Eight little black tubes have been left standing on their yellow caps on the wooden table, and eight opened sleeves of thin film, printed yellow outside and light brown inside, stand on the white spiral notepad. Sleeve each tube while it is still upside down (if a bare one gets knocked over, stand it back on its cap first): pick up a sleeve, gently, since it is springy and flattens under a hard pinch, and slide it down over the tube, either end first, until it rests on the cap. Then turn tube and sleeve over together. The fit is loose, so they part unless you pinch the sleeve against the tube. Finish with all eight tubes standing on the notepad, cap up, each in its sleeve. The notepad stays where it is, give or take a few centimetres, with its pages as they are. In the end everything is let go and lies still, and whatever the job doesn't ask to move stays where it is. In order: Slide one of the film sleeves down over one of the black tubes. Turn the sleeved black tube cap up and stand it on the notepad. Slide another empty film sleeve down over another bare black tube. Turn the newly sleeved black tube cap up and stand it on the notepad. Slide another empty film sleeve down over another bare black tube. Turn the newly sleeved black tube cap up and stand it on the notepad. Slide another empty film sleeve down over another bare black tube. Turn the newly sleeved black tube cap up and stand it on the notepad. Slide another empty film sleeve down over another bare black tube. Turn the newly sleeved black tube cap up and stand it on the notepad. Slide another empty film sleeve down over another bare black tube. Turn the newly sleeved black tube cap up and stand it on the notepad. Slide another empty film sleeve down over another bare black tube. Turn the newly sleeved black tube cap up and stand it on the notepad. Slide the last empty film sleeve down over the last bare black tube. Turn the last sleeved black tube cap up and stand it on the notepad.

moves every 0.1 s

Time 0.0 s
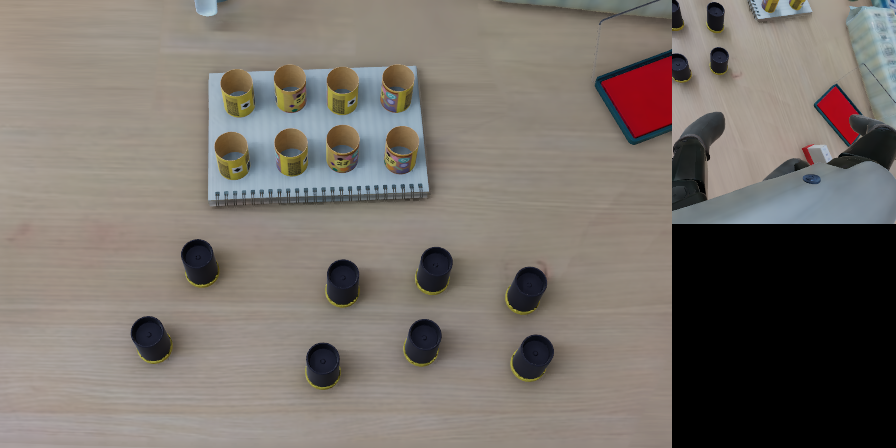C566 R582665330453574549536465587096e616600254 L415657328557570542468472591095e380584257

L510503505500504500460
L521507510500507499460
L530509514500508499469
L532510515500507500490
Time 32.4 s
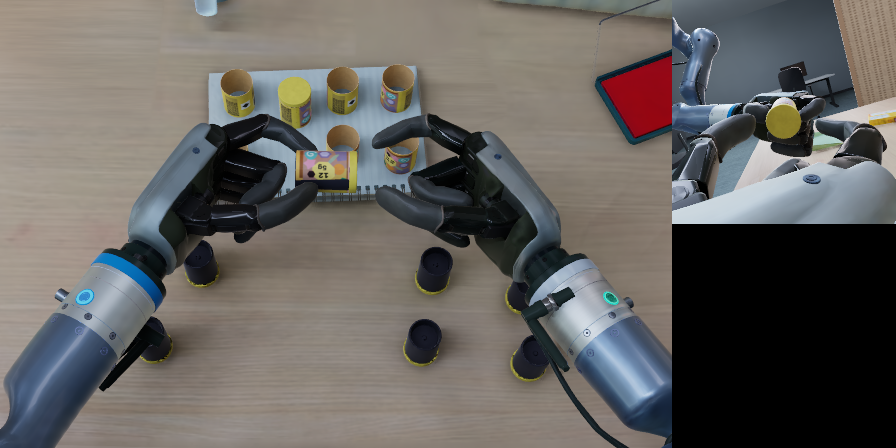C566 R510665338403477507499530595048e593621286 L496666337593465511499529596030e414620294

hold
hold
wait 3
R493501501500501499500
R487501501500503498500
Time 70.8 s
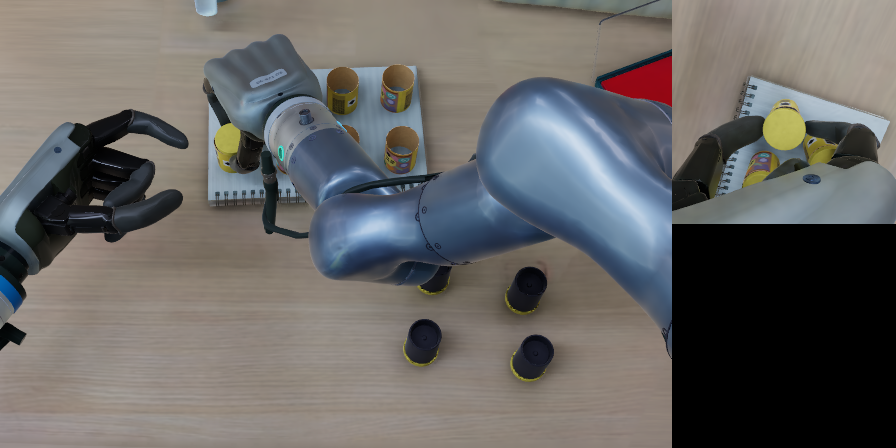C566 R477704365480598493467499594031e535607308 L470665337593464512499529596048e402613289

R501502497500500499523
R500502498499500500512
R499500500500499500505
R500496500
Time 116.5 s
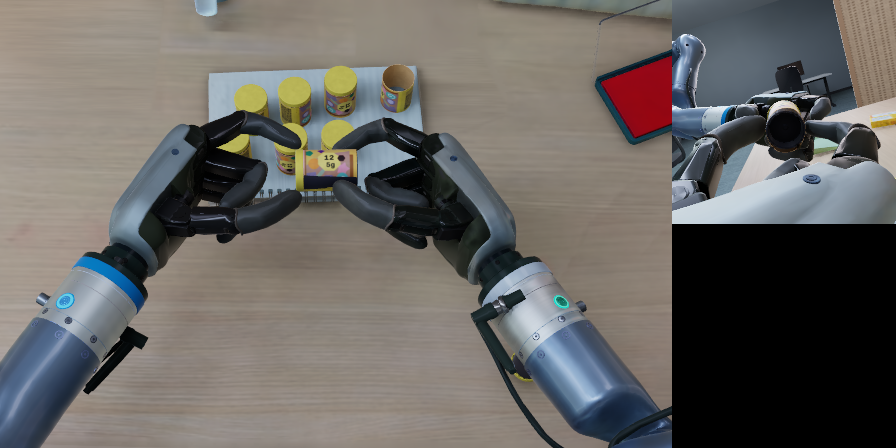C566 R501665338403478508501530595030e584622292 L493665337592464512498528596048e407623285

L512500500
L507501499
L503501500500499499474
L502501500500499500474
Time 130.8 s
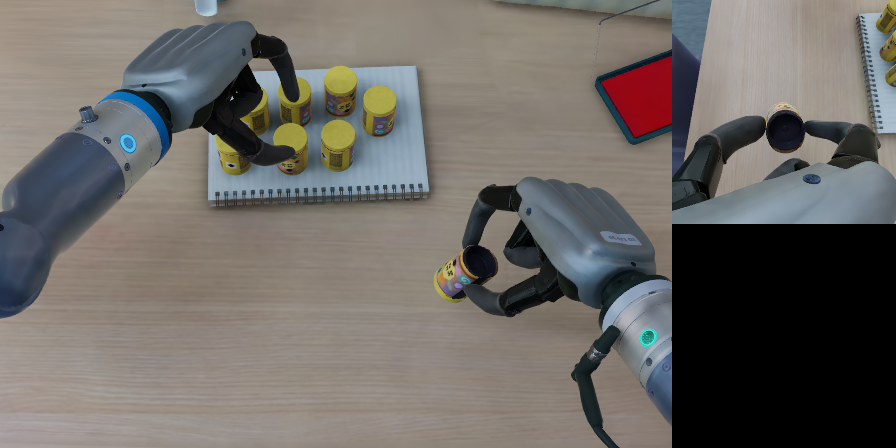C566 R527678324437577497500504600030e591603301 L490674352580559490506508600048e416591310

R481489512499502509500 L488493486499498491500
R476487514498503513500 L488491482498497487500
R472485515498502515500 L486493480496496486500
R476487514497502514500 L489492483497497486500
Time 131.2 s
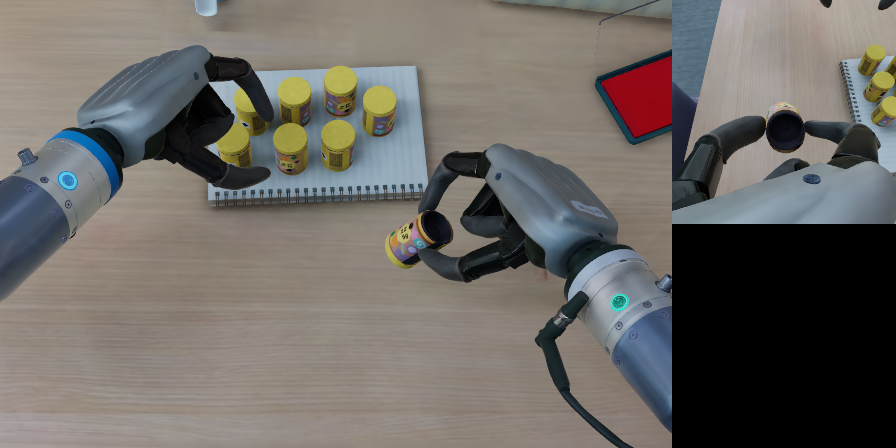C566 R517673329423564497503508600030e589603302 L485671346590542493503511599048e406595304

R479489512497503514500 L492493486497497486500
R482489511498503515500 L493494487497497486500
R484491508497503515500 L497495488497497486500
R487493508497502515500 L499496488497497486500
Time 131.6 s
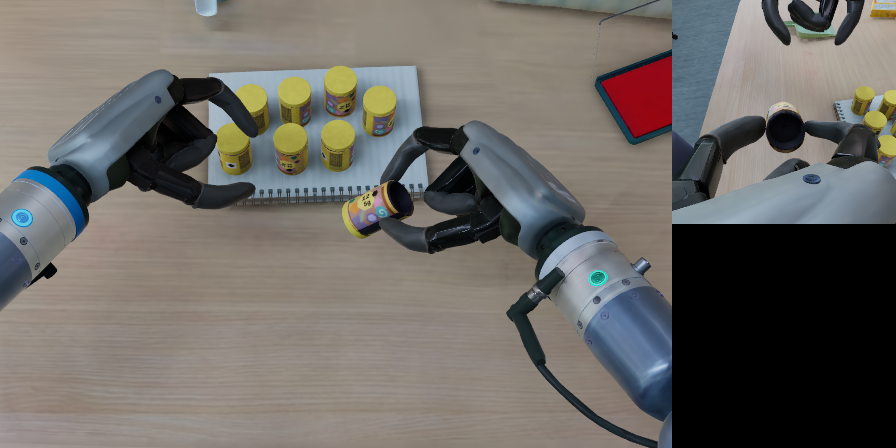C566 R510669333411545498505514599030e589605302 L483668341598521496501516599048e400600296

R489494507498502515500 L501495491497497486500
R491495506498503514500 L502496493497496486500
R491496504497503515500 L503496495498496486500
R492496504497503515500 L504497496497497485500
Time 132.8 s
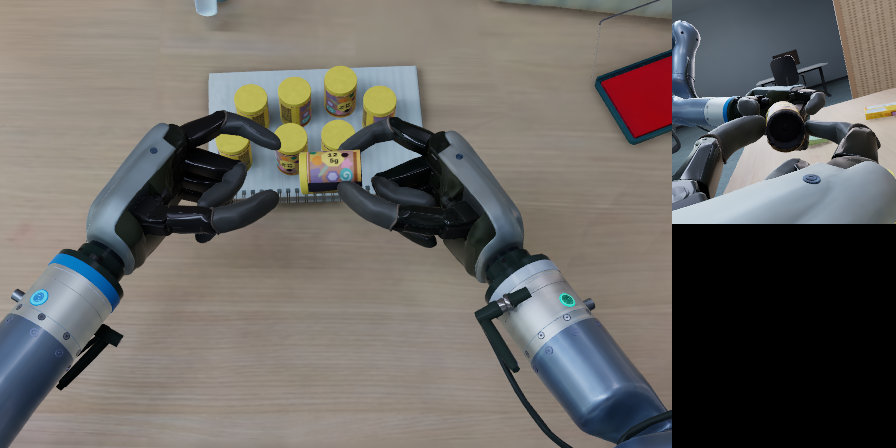C566 R502665338402481509503530595030e587622291 L488665337593464511500529596048e404620284

R496499501499501508500
R498499500
hold
hold
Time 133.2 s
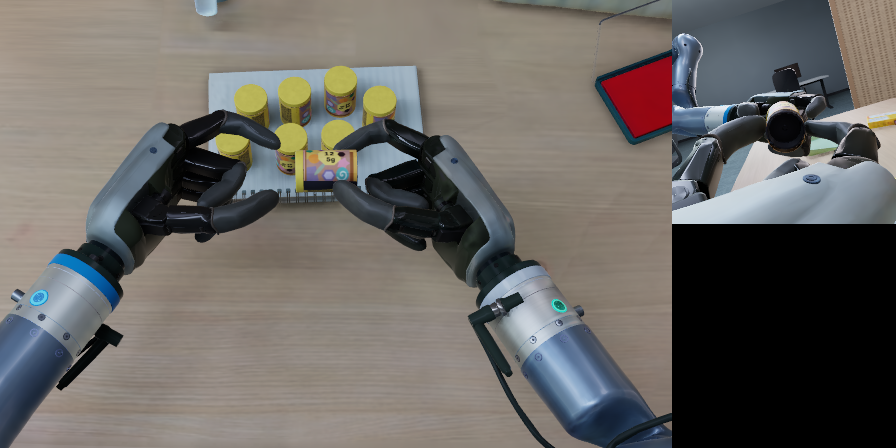C566 R501665338403477510502530595030e586624290 L488665337593464511500529596048e404620284

hold
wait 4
L506500499
L513500499500498500500
L517499499
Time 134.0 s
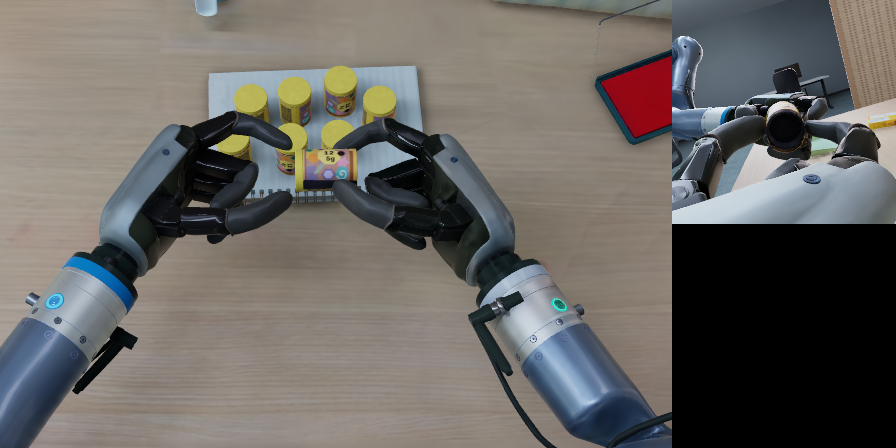C566 R501665338403477510502530595030e586624290 L490666337593465512498528596048e406622284

L517499500
L511500501
L508500500
L503501500500501501474
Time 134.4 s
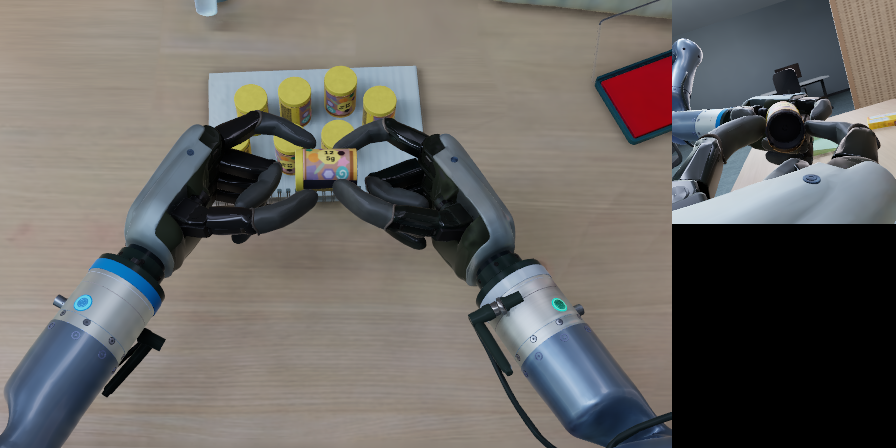C566 R501665338403477510502530595030e586624290 L495665337592464513497529596045e408624284

L502501500500501501474
L501501500500500500487
hold
R501500501500501500526
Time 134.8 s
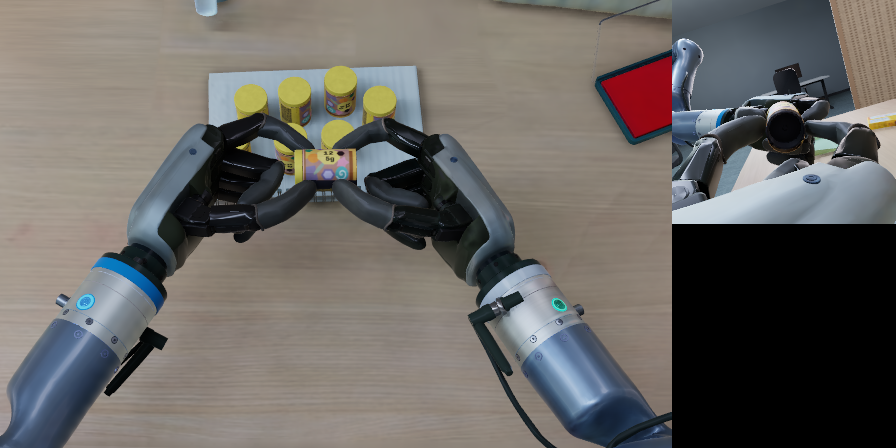C566 R501665338403477510502530595032e586624290 L495665337592464513497528596030e409624284

R501500501500500500526
R501501500500500500514
R500501499500500500505
R503501499 L493500500
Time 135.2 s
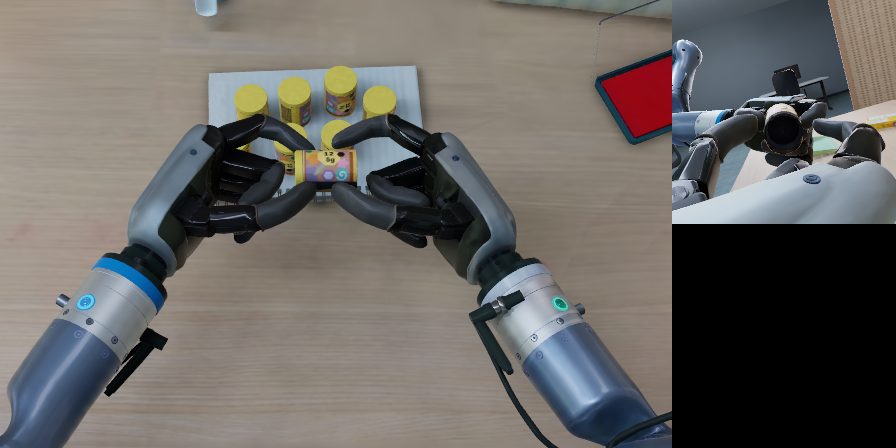C566 R502665338403477510502530595043e586623290 L495665337592464513498529596030e409624285

R506501499 L486500499
R518501500500500499532 L496509509501503508500
R527500501500500499532 L512517519502505514500
R523500501500500499518 L513512517501504510500
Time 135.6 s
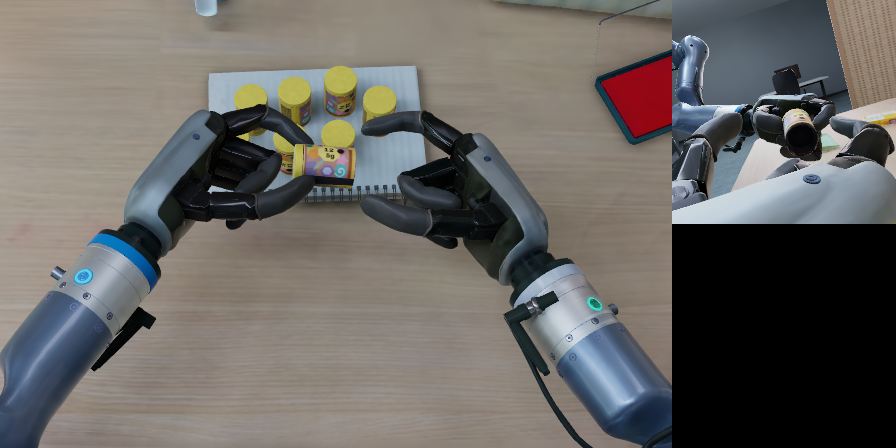C566 R509665338403477510503530595071e590621289 L496669341596474508499527596030e409621289

R522500500500500500506 L513513517501504511500
R525500500 L517518521502506515500
R520502501 L512511517501504510500
R517501500 L512512515501503511500
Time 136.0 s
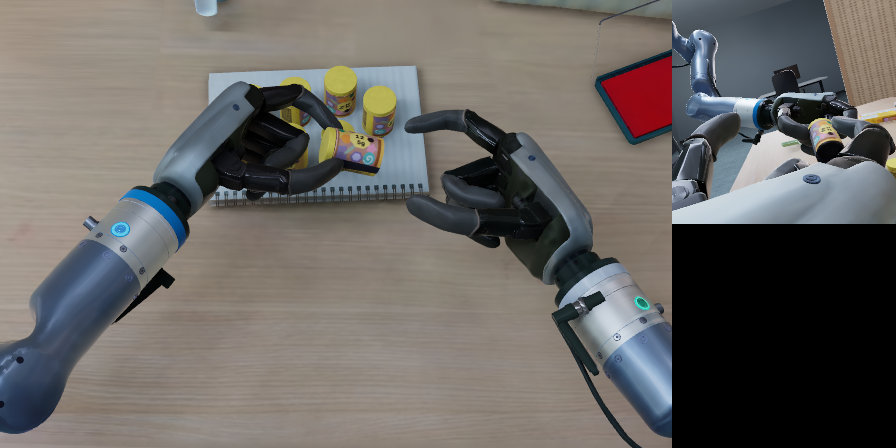C566 R517665338403476510502531595073e594618288 L501675347600492501501525597030e414618296

R519500499 L515517519502505516500
R522501501 L518515521503506517500
R518501500 L515515519503505517500
R515500500 L513512517503505517500
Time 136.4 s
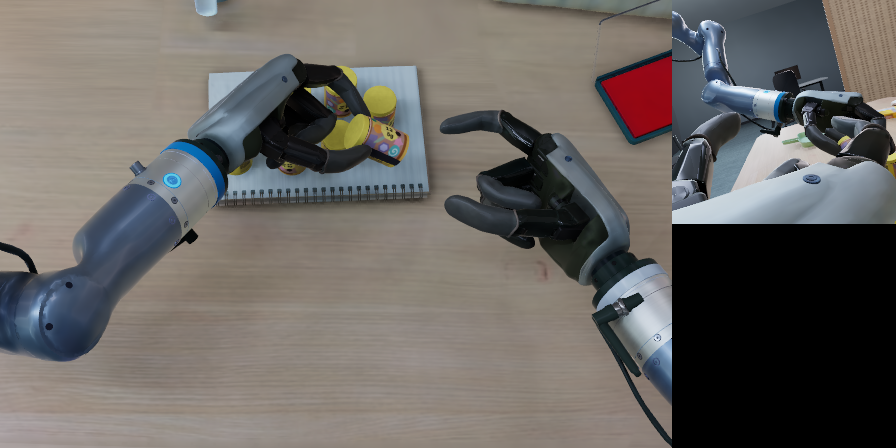C566 R524665338403476510502531595073e596616287 L507682355598517493503521598030e421613304

R514500500 L512510515503505517500
R512500500 L510508513504505517500
R511501500 L509508511504505516500
R509501500 L507507510505505516500
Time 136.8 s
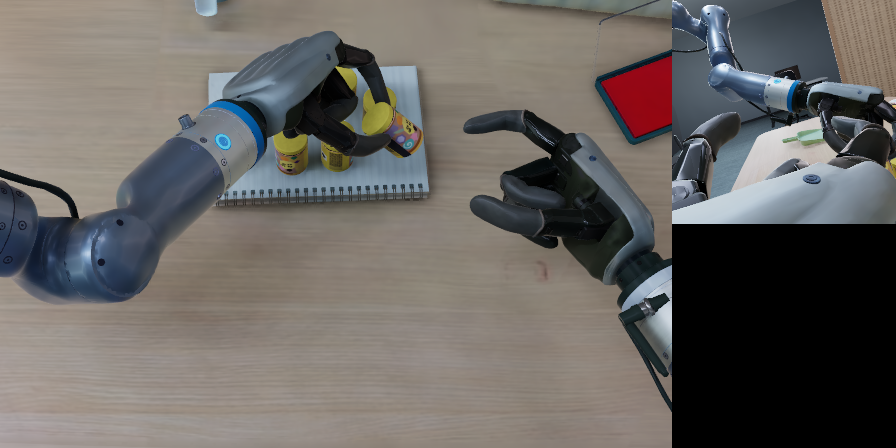C566 R528665338403476510502531595073e598615286 L511686360590542487507515599030e430607310

R508501500 L506507508505506517500
R507500500 L505505507506506517500
R507500500 L505504507506506516500
R507500500 L504503506507506516500
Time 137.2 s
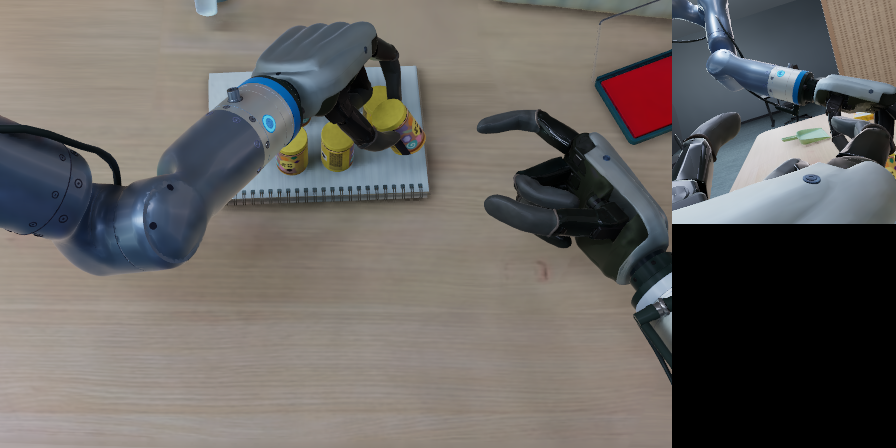C566 R530665338403476510502530595073e599614286 L514688362575564484513509599030e440600314

R507500500 L503502506507507516500
R507500500 L503502505507507516500
R507500500 L503502505507507516500
R505501500 L503502504507508516500
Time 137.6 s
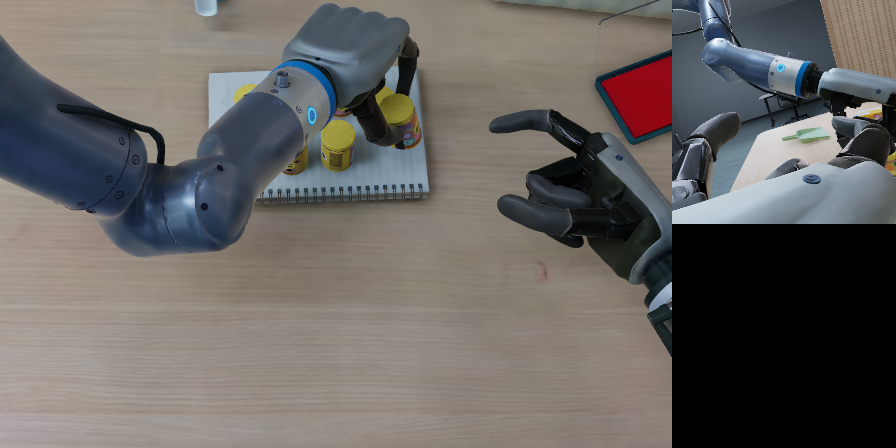C566 R533665338403476510502530595073e600613286 L515689364559579484522503598030e448595316

R502501500 L503503504507508515500
L503504504506508515500
L504504503506509516500
L503501502504505509500
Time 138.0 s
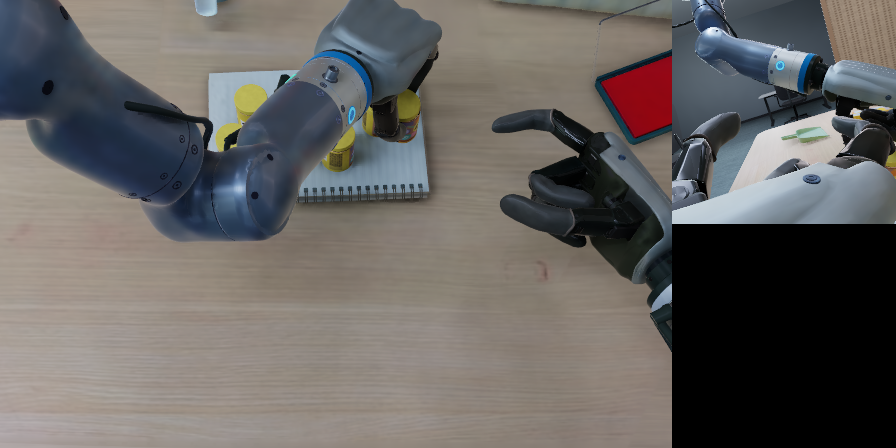C566 R533665338403477510503530595073e600613286 L516690365536592487534500594030e458591315

Le501501500
L498501500
hold
hold
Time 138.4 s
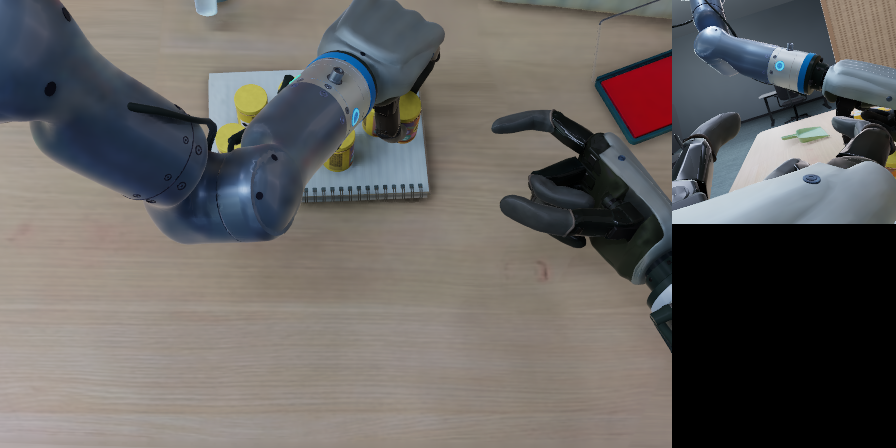C566 R533665338403477510502530595073e600613286 L516690365535593487534500594030e459592315

hold
L501507500
L502513499
L501523498
L500530499
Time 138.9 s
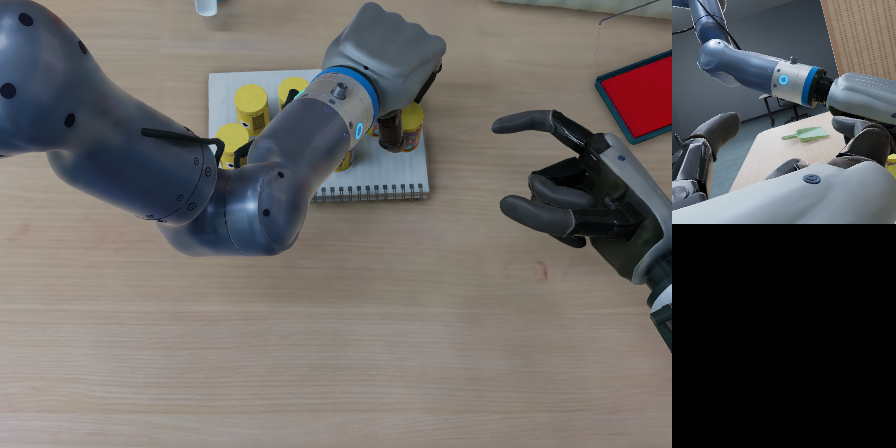C566 R533665338403477510502530595073e600613286 L517696366536593488534499594030e460598313

L499528499
L499521498
L499512500
L499508500
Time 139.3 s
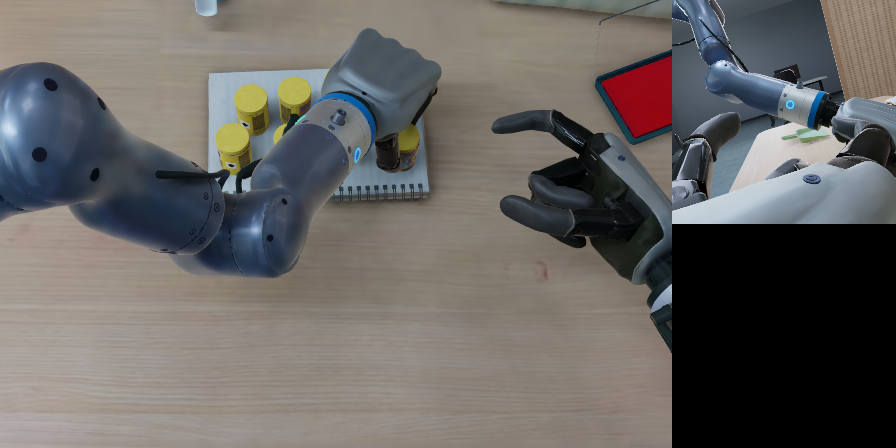C566 R533665338403477510502530595073e600613286 L517703365536593487534500594030e461605311

L499504501
L498502500
L498502499500500500523
L498502499500500500523
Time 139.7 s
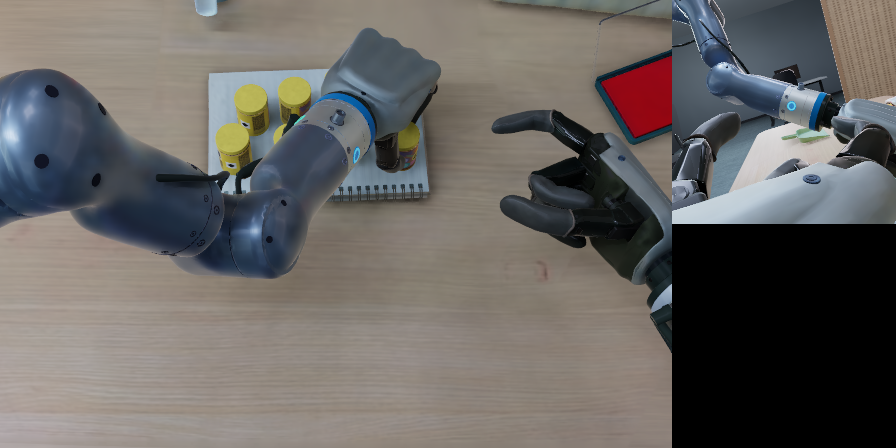C566 R533665338403477510502530595073e600613286 L517704366536593488534499594033e461606310

L499501499500500500512
L499500500500500500505
L499496500
L499492501
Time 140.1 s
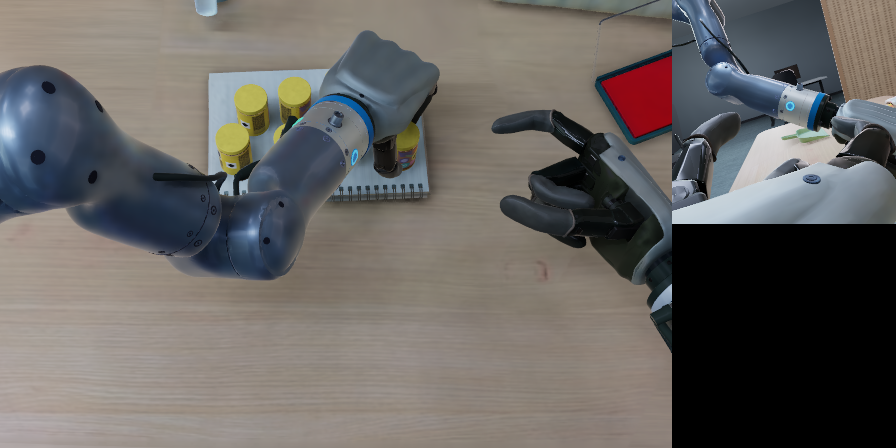C566 R533665338403477510502530595073e600613286 L517704365536593487535499594042e460606311

L500482501
L501475501
L496467502501500500534
L491464501501500500534
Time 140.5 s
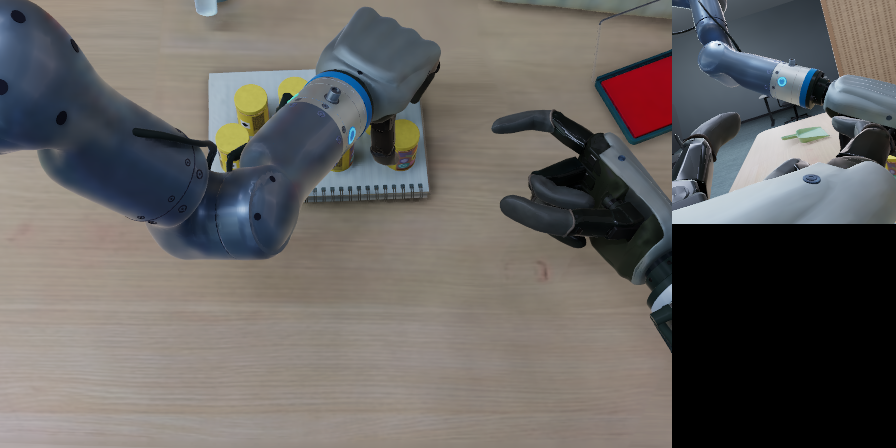C566 R533665338403477510502530595073e600613286 L516695365535593487535500594057e459597314

L479461502500499499519
L470460501500499499505
L465462502
L466466501
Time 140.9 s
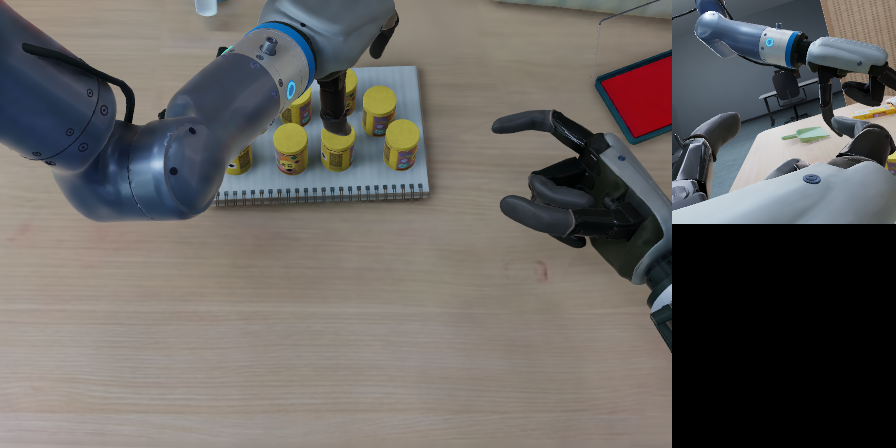C566 R533665338403477510502530595073e600613286 L504678365536592488534499594072e447580318

L471473501
L476478501
L485485500
L489490500
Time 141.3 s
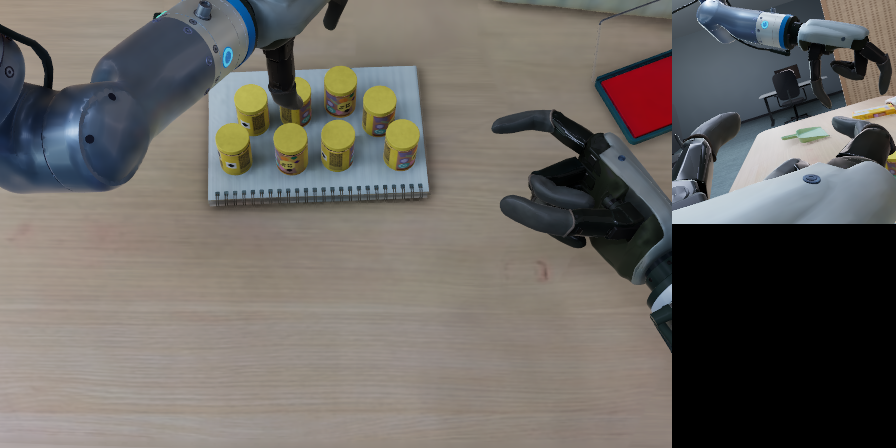C566 R533665338403477510502530595073e600613286 L495670365536593488534499594072e439571317

L496496498
L498499499
Le496502500
hold
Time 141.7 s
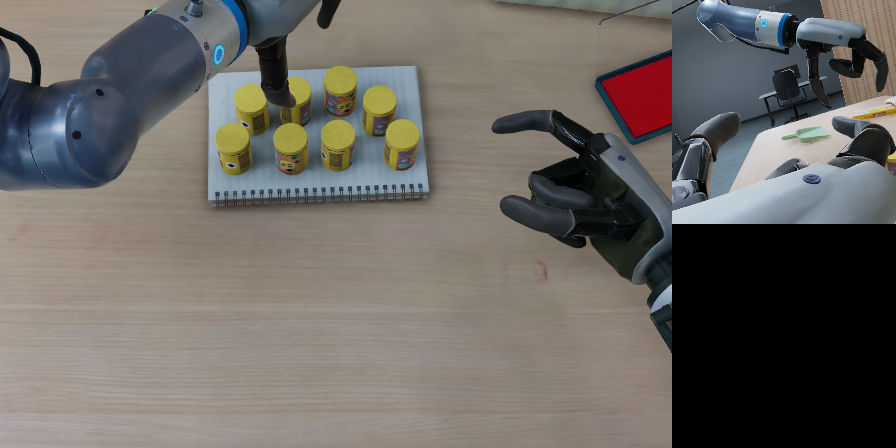C566 R533665338403477510502530595073e600613286 L494669365536593488534499594072e438570317

hold
hold
hold
hold
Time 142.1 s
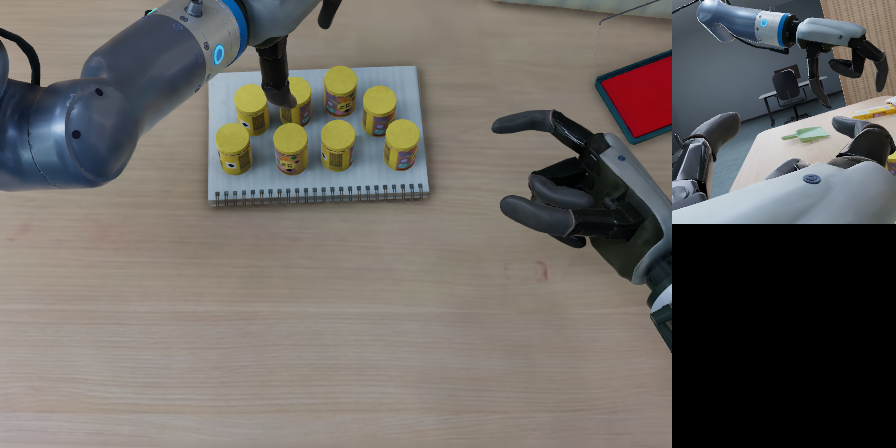C566 R533665338403477510502530595074e600613286 L494669365536592488534499594072e438571317

hold
hold
hold
hold
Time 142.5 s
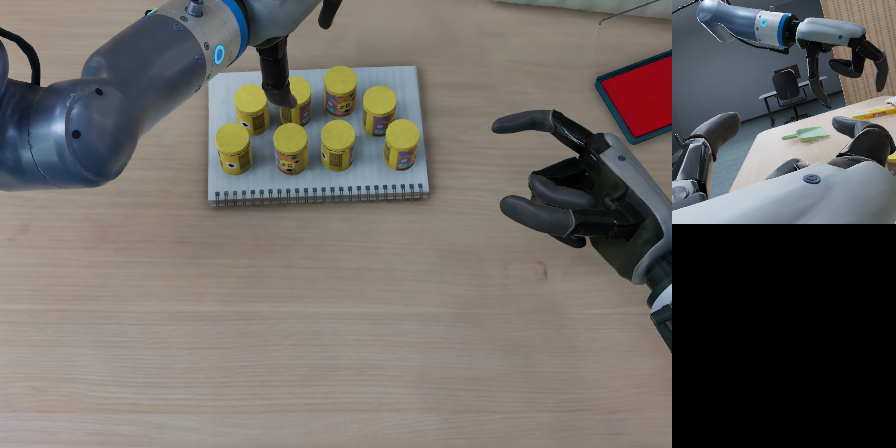C566 R533665338403477510502530595074e600613286 L494669365536592488534499594072e438571317

hold
hold
hold
hold
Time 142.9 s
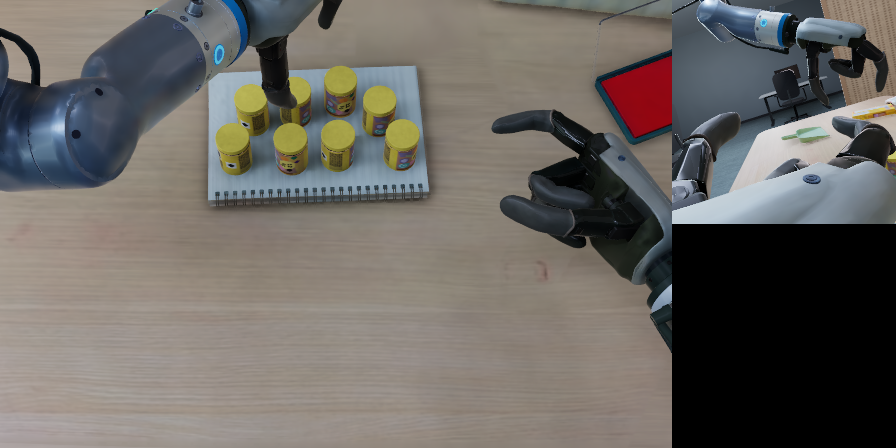C566 R533665338403477510502530595074e600613286 L494669365536592488534499594072e437571317

done
